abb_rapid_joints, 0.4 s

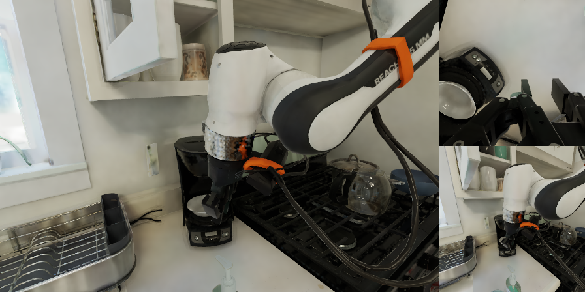R joints 38 13 15 -113 -28 133 37, 437 466 210, 32 -4 -95, -50 84 -21, 30. Camera 60 682 465, 84 -49 -23, -51 -86 -4
MoveAbsJ [37.5,12.6,14.7,-113.4,-28.0,132.7,37.3], vmax, fine, tool0;
g_MoveTo 30.3;

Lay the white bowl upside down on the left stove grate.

MoveAbsJ [36.8,16.0,10.5,-114.8,-46.6,139.6,30.0], vmax, fine, tool0;
g_MoveTo 30.1;
